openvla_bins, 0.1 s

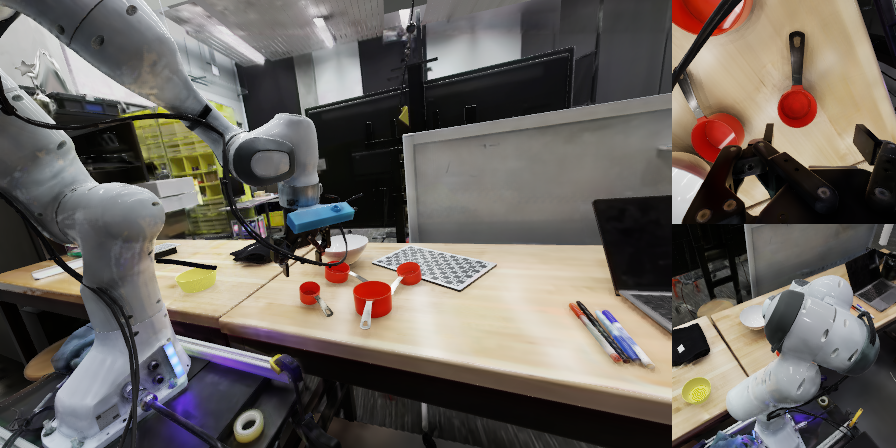R -80 110 652, 0 93 38, -84 21 -50, 83. Camera 337, -13 -97 -23

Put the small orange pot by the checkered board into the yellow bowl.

128 128 128 128 128 128 239
